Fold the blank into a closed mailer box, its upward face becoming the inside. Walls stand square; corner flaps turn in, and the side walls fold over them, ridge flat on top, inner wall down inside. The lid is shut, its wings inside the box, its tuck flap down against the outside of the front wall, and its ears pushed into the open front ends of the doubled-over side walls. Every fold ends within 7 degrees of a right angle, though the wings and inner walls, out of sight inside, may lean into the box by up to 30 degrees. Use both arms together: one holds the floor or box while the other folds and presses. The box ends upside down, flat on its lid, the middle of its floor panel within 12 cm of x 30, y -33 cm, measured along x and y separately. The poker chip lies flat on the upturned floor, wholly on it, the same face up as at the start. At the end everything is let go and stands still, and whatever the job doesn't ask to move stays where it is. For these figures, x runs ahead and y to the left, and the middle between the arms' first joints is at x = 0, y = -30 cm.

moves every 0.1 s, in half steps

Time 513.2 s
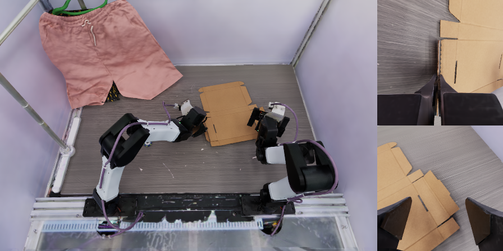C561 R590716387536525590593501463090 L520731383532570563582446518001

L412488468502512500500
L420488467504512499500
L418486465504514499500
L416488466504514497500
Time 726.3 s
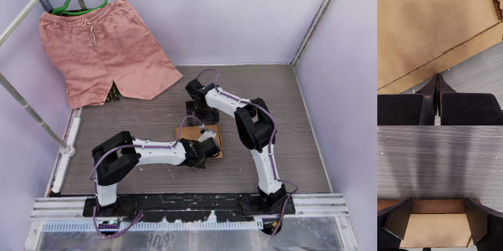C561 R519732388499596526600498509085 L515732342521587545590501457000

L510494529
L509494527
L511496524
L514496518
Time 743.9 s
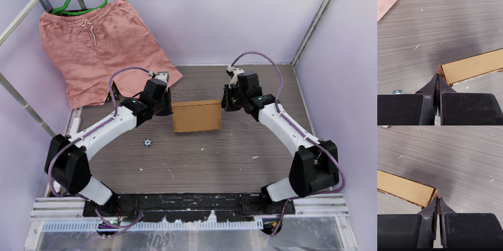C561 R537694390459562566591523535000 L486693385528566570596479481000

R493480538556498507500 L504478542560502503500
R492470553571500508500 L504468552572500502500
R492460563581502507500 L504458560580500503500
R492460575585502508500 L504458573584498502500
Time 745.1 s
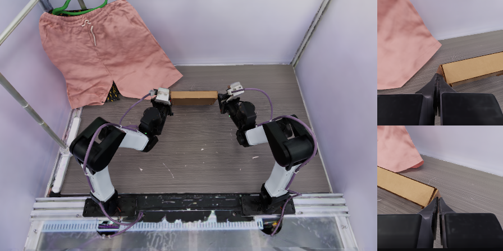C561 R535699408456497590590498543000 L484697404524498597597504476000

R501532504 L513556502496508501500
R501522504 L512544500494508501500
R501512504 L512534500494508501500
R501512504 L512532498493508504500
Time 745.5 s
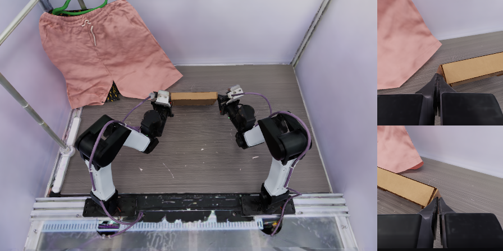C561 R535700409457493590590498543000 L483699404524495597597504476000

R500518502 L514536497491508504500
R500522502493498497500 L514540497489508504500
R500526502491498498500 L514542497489508504500
R500526502491498498500 L514542497489508506500
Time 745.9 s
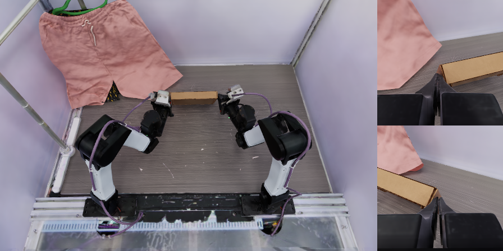C561 R535699409457492590590497543000 L483699404524495597597504476000

R500526502491498498500 L512540498489508504500
R500522500493498497500 L512530498491508504500
R498514500493498497500 L509520496492508502500
R496506499 L507514496494506501500
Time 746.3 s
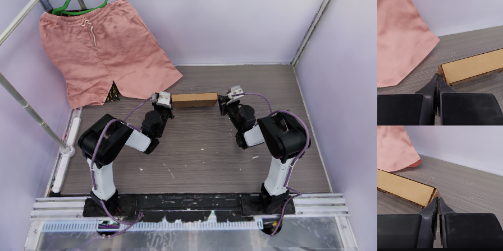C561 R535703409457495590590498543000 L484702404526498597596505474000

R494502499 L506508499
R494496499 L504506499
R494494499 L504504499
R494490499
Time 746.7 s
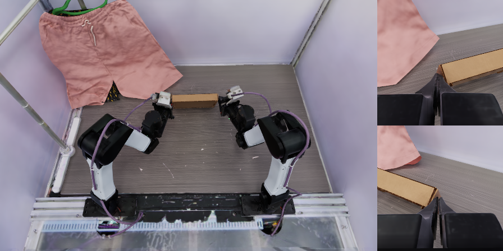C561 R536704409457497590590498543000 L484703404527499596596505473000

R494490499
R494490499 L504502499
R493502497 L504516497
R495516495 L503528493496502499500
R496522480498496500500 L504534479494502499500
R497522464496496501500 L506526466493502497500
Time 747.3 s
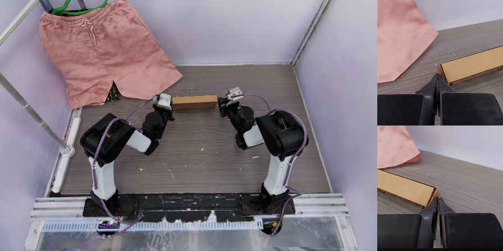C561 R536706408457497590590498543000 L485707403528501596596505472000

R499522445490498500500 L506524448491500496500
R501526433486498501500 L508528435485500497500
R501522431486500501500 L507528431483498497500
R499522433484502501500 L505522434483496495500
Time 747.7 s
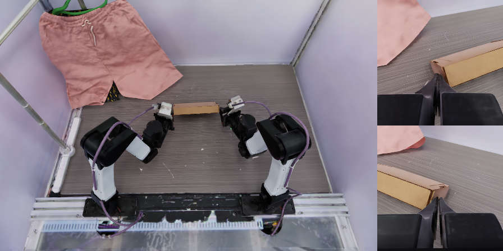C561 R537713398456506589590499545000 L486713393531509595595503469000

R496524440482502503500 L503524440480492494500
R497526444480502504500 L499526445480492494500
R497534452476502505500 L499528453478492492500
R496538458474502503500 L499526464480492492500
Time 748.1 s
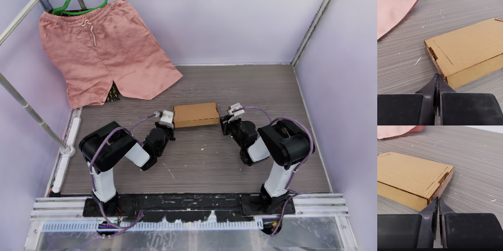C561 R537719390456515588589503545000 L487722383531522593595500468000

R496532468478502502500 L497514476484490491500
R497530474480504502500 L499506486488490490500
R498526478484504503500 L498498492492490489500
R497522482486504503500 L497496496494490491500
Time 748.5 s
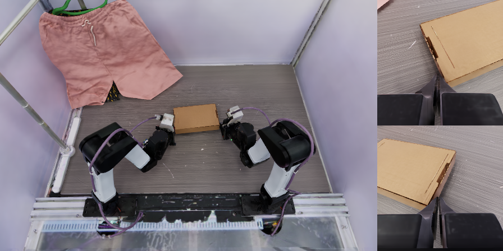C561 R537724386456524586590507544000 L487728379530531590595496470000

R497518486489504504500 L498492498496490491500
R498518488488504502500 L498490498498490492500
R498514492491504504500 L498486502501492494500
R498516490490502502500 L498486502501492494500
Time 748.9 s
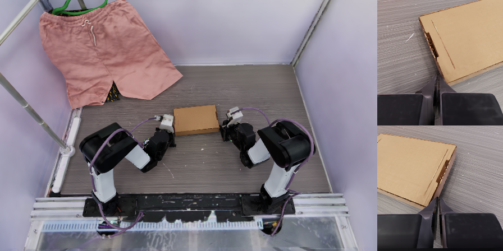C561 R537727385456528585590509543000 L487730378530535589595493471000

R498516490490502502500 L499488504501492494500
R498520490490502502500 L498490502499492494500
R498516492492502502500 L497488505501492496500
R498512492494502501500 L497486507503494495500
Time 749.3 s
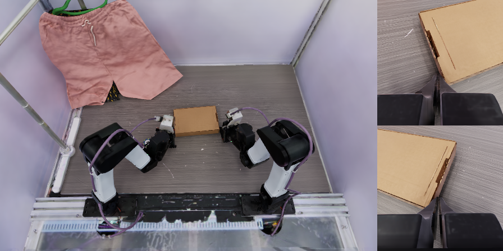C561 R538729384456530585590510543000 L487731377530537588595491472000

R497506494 L498484509506494497500
R497502496 L498484509506494497500
R497502496 L498482509506494497500
R497502496 L498482509506494497500
R497502496 L498484509506494497500
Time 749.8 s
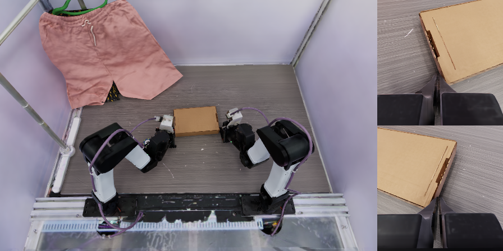C561 R538729384456531584590510543000 L487731377530537588596491472000

L498484509506494497500
L498484509506494497500
L498484509506494497500
R508498498 L489482508504494497500
R516498501496502501500 L481482506504494497500
R529490500492502502500 L469476506497494496500
R542480506490502500500 L456470505495494497500
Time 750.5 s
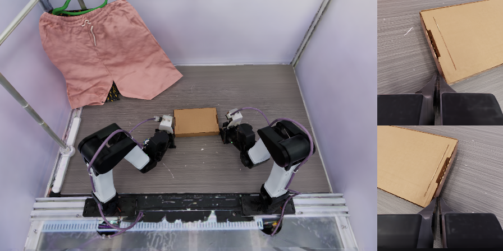C561 R538730382454534582589513544000 L487730376532538587595489470000

R557454511477504498500 L440454506481492498500
R570442515464506495500 L423448505467490500500
R587436518449510490500 L405458496450488506500
R599446505438510486500 L400470489439488512500
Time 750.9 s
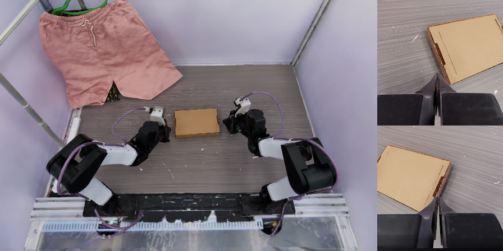C561 R543715387451538578587520545000 L482718377537544582593478470000

R614482480431508481500 L404498476436496525500
R624506457433506481500 L401524462434502537500
R619514450444506483500 L394546449435512554500
R609504452458504484500 L387546445442520567500
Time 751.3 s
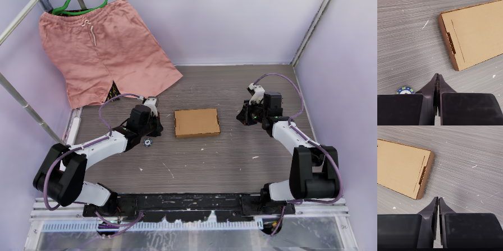C561 R557711385454559566589529537000 L474716374536567565593477472000

R585496465471502485500 L390536448450524567500
R570492474481502485500 L395534453458526565500
R552496484487502486500 L405534462464520556500
R543502490491504487500 L415528470473516548500
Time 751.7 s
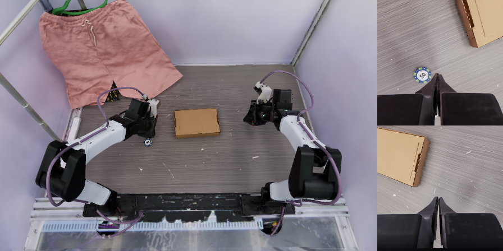C561 R562710382453565559588532536000 L466719368528584546592490463000

R538504497495504487500 L429518481483508538500
R539502502499506486500 L442508493492504530500
R540500508501508485500 L449502502497500525500
R541498510502508487500 L453500509500496522500
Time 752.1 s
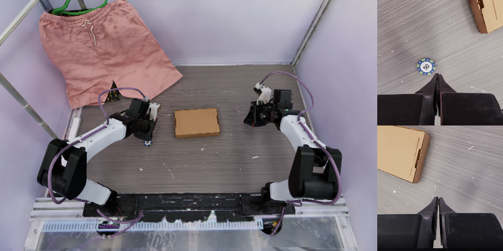C561 R563710380453567557588531536000 L463721365525588540591493459000

R536498509502508487500 L456498513502496520500
R528500507500508490500 L456498513502496520500
R515504501498504492500 L458498512502494518500
R508504500 L465500509503494516500
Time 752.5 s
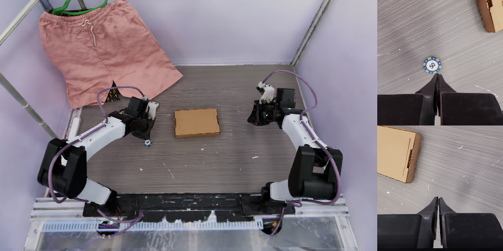C561 R567710381457569559590527534000 L460720366521589540591497459000

R504500501 L476502505502496512500
L488502502501498506500
L494502501
hold
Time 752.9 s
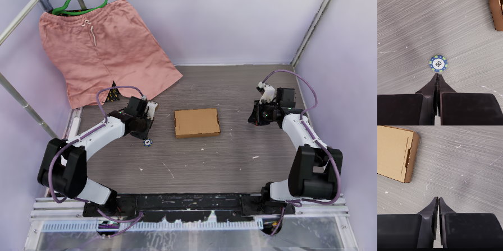C561 R568710381458569559591526533000 L458720366517590540592501460000

hold
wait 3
L502514502500498498540
L503526504500498500540
L503542506500498500540
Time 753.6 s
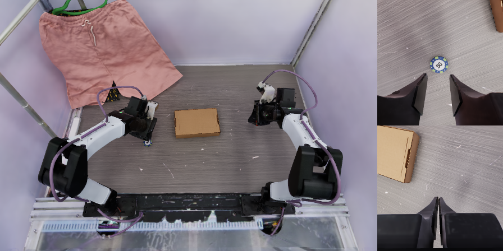C561 R568710381458569559591526533000 L458721367517590540592501460040

L501550506500498500522
L500546500500498500518
L500540498502498498510
L500534498
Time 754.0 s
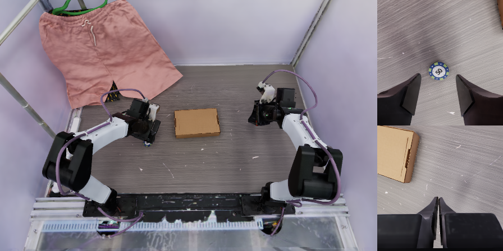C561 R568710381458569559591526533000 L458727368516590540592501460059

L500532498
L499534496
L499532496
L499528494
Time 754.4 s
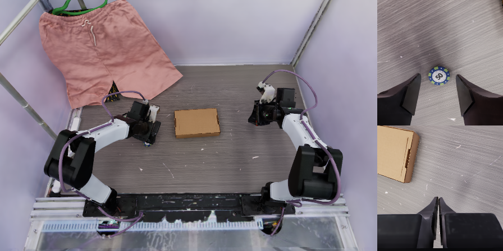C561 R568710381458569559591526533000 L458730369517590541592501460059

L498528492
L498528490
L498524490
L498520490
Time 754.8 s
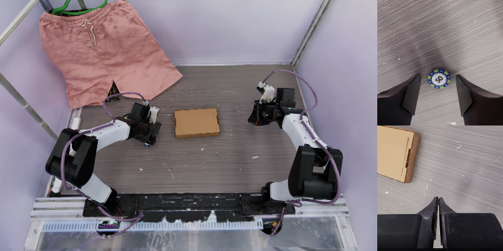C561 R567710381458569559590527533000 L458732369517589541592501460059

L498514490
L498514490
L498514488
L496514489
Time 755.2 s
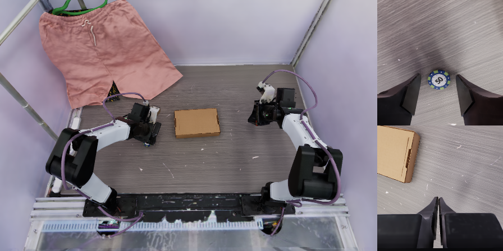C561 R567710381458569559590527533000 L458732369517589542592501460059

L496512489
L499508494
L499504496
L499504494
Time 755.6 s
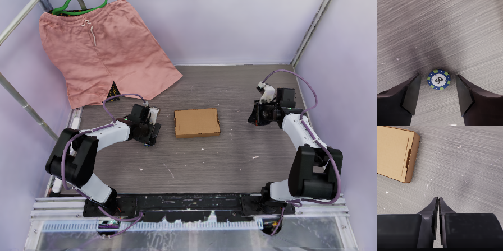C561 R567710381458569559590527533000 L458733368517589542592501460059

L499504494
L499504494
L498502492496500501489
L500502490496502503489
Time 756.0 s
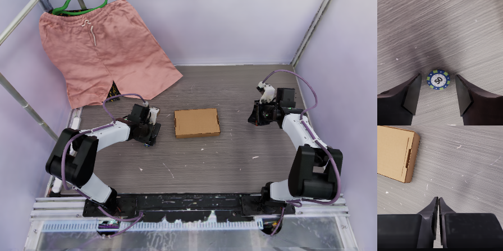C561 R567710381458569559590527533000 L458733368517589542592500461054

L500500490496502503491
L500500490
L498502490
L496502491
L496502491
L496502491
L496502491
L496500493
L496502493
L496496491
L496492491
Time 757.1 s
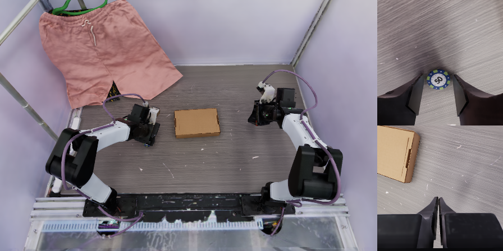C561 R567710381458569559590527533000 L458733368517589541592501461049

L498492490
L499490496
L502492502
L505494505
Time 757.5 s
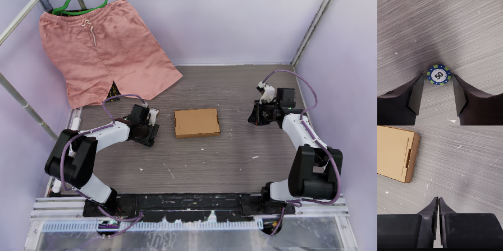C561 R567710381458569559590527533000 L457733366516591539592501461049

L505498507
L505500507
L505500507
L505500507
L505500507
L505500507
L505500507
L505500507
L505500507
L505500507
L505500507504500497484
L504500507504500497484
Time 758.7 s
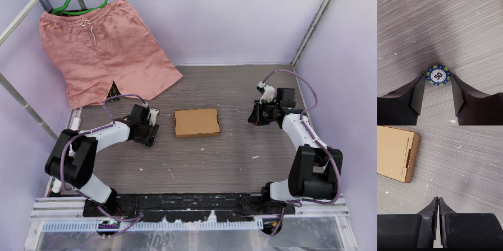C561 R567710381458569559590527533000 L458733366516590540592501461042

L503500506504500497489
L501500506502500500495
L501500506502500500495
L501500504502500500495
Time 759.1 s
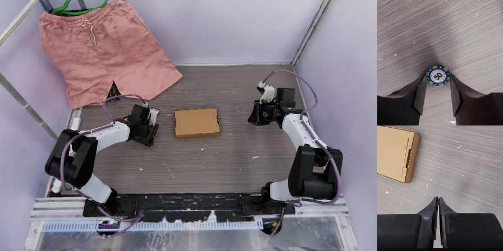C561 R567710381458569559590527533000 L458733367517590540592501461039

L501500504502500500505
hold
hold
hold
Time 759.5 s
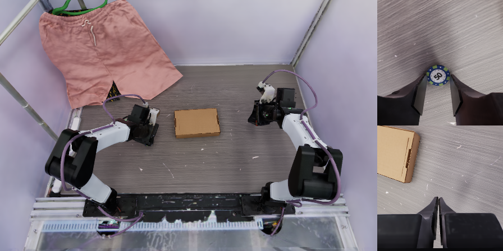C561 R567710381458569559590527533000 L458733367517590541592501461039

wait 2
L498488500
L498474500
L498466500
L498458498
L500458500
L501458504
L504458511
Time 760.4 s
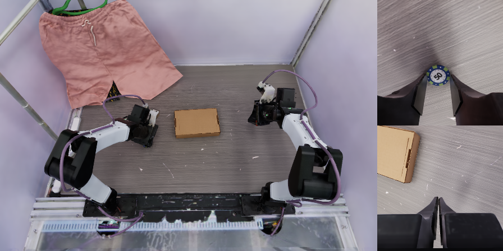C561 R567710381458569559590527533000 L457733365515591538592501461039

L507458515507500496500
L507458517507500496500
L508458519507500496500
L508462519507500496500
